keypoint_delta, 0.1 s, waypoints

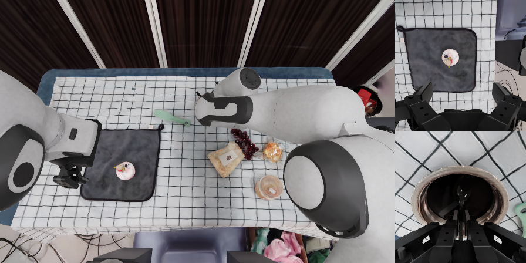R 56 792 467, -30 91 28, -69 0 -72, 8. L -274 533 142, 0 100 -2, -4 -2 -100, 85. Camera 842, 1 92 39, 100 -1 0

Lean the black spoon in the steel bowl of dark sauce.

R498503506490499495501499506
